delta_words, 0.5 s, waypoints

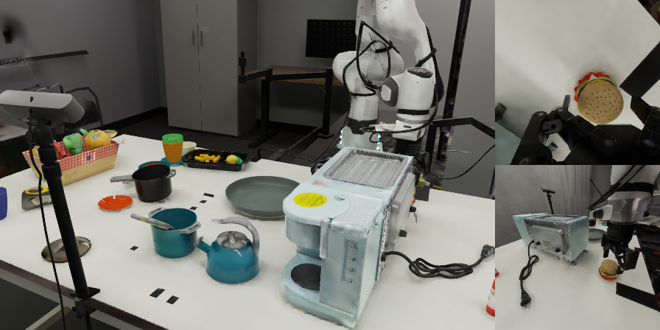R 469 505 1145, 0 100 1, 97 -1 23, 88. Camera 555, 0 36 93, 100 0 0

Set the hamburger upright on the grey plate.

R right 2 down 16 near 6 tipnear 1 cw 1
